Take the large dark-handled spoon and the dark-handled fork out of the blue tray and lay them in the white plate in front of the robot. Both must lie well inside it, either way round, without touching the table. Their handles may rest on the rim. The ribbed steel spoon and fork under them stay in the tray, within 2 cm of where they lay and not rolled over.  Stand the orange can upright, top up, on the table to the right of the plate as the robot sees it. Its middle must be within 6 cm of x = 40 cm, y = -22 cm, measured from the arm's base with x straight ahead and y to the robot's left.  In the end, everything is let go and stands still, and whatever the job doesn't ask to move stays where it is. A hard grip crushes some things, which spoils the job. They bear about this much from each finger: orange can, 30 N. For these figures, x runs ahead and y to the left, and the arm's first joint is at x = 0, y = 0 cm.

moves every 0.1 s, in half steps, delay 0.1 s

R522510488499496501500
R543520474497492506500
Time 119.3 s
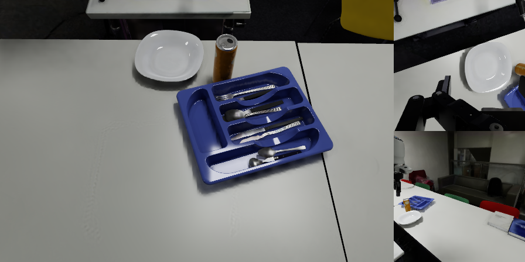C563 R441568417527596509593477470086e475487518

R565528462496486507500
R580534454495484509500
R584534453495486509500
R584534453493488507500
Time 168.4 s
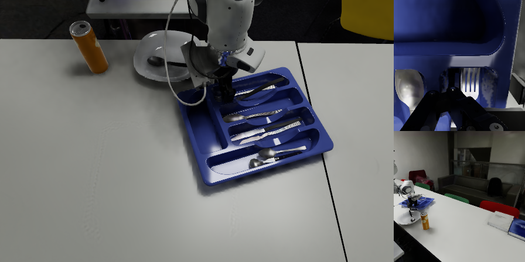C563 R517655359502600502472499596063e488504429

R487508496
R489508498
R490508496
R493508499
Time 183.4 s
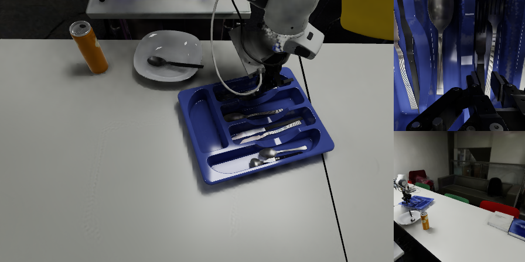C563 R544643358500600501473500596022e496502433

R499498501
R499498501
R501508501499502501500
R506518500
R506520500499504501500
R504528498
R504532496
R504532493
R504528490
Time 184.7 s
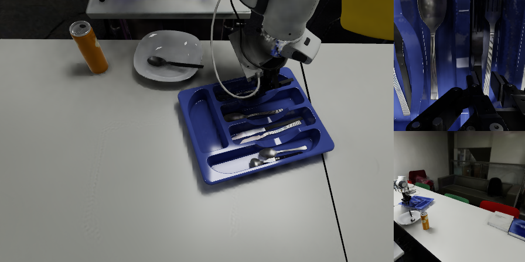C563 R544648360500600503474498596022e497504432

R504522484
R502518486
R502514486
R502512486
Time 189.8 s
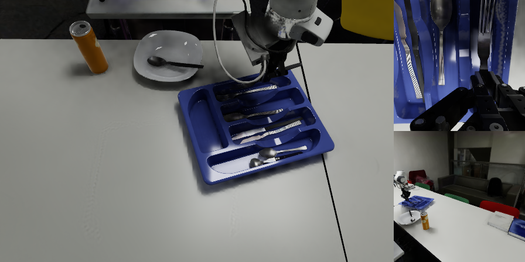C563 R544634358500600501474499597011e495498438

R504500496
R504500496
R504500496
R503500494
R503500494
R479496508
R457492523
R434490539499502501490
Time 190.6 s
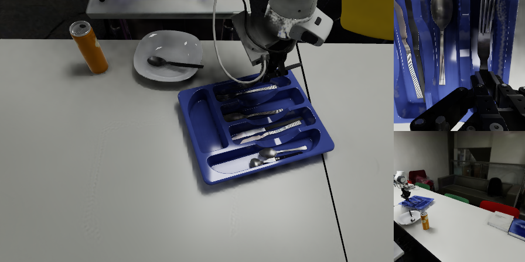C563 R544634358500600501474499597011e494498438

R417486554
R413482561499504501490
R411480567499514501490
R409482569499522501490
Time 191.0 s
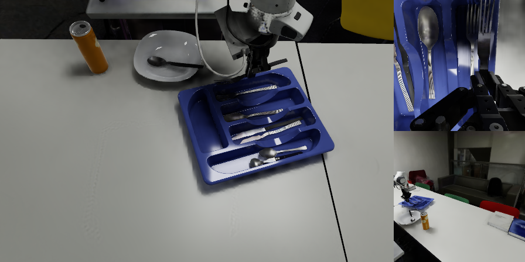C563 R533634363500600501476499597011e490494442

R409484569499526501490
R406486569497530503490
R406488569497534503490
R408490567497536503490
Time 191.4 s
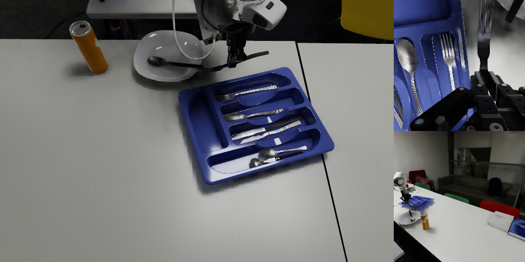C563 R521633371499600502486498599012e486489449

R408490567497538503490
R409490566497538503490
R411490564496538502490
R412490566496538502490
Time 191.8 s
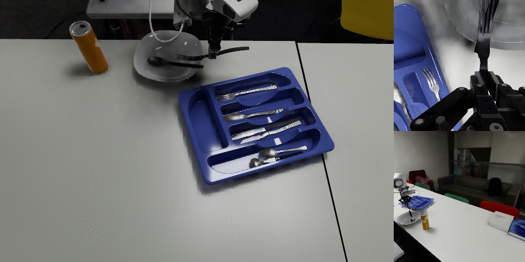C563 R508633379499600502502498600012e483486456

R412492566496538504490
R415492563496538504490
R420506560496540504490
R422518555496540504490
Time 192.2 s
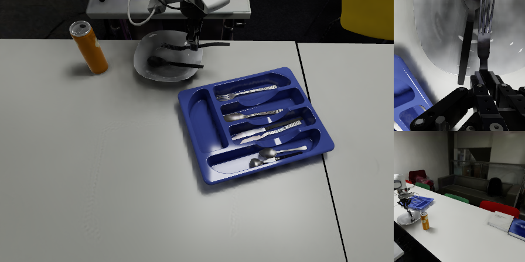C563 R496633387498600502519498598012e480484462

R434538548497530503490
R448548539497520503490
R466540525497510503490
R481544515497506503490
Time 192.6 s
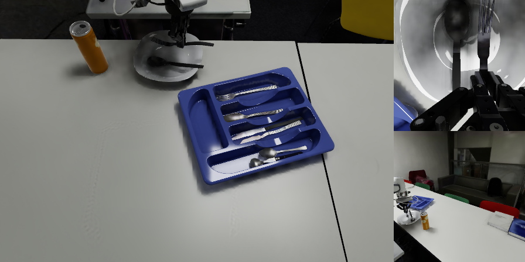C563 R486638393498600502531499595012e478483463

R488546508
R490546505
R490544505
R492538503
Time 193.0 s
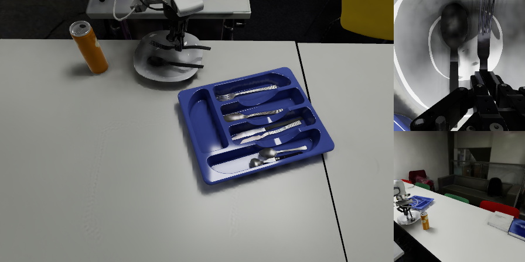C563 R485643394498600501532500595012e478485459

R493532502
R494528500
R494526497
R496526496
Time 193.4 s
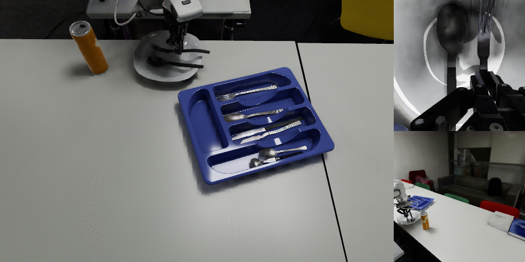C563 R485647395498600501532500595012e478487454

R496524496
R497520494
R497514494
R498510496
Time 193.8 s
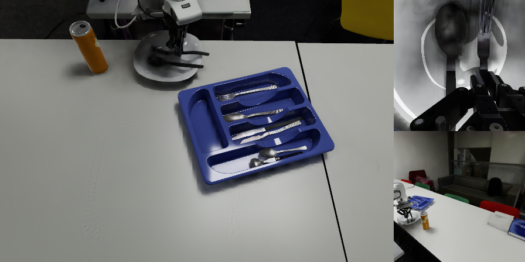C563 R484649395498600501532500595011e478488451

R497508497
R497508497
R499508499
R499506499
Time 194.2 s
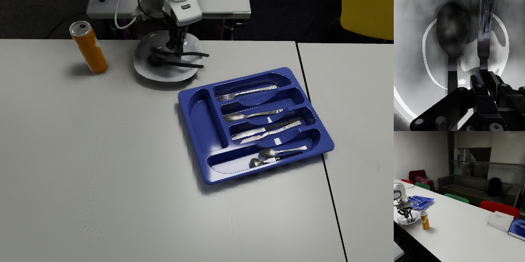C563 R484650395497600501533500594011e479488451

R499506501
hold
hold
hold
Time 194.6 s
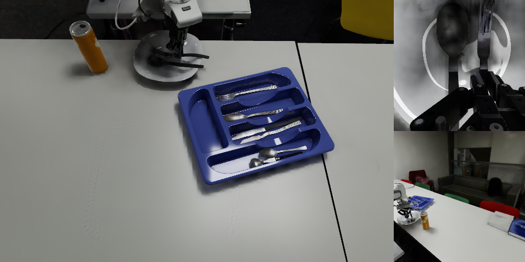C563 R484650394497600501534501594011e479488450

R499500501503500500514
R499498501501500501513
R499498501501500501513
R500496500500500500506
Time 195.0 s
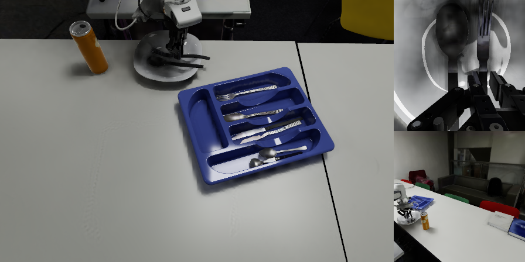C563 R484651395497600501534500594022e479489449

R503496500
R504496498
R504496498
R504496498
R504496498
R504496501
R504496501
R503496503
R501496501
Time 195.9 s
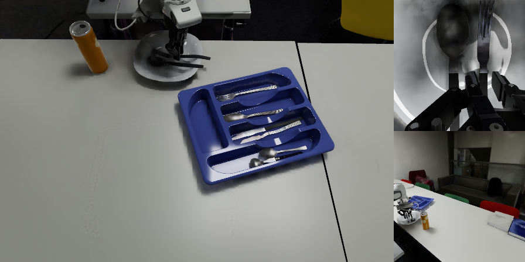C563 R484651394497600501533500594025e479489449

hold
hold
hold
hold
hold
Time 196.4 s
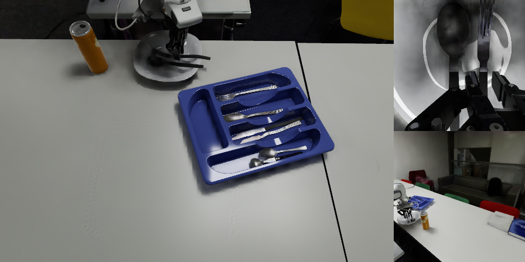C563 R484650394497600501533501594025e479489450

hold
R500478503
R500456503
R499418501500500500506
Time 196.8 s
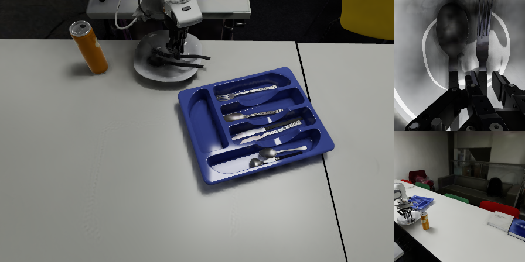C563 R485650394497600501534500594025e479488452

R496390502499498499506
R494368503498496496516
R492358506497494494511
R492366509494494495517
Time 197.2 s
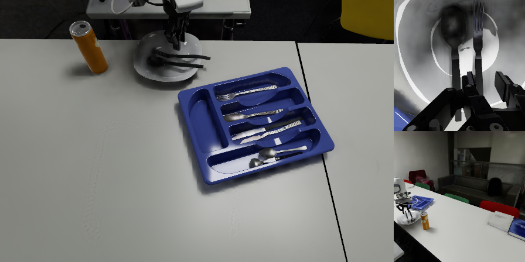C563 R485636393497600503536498593037e478483466

R493378510494494495508
R492420512496494496507
R493458510497494497500
R493488507497494497500
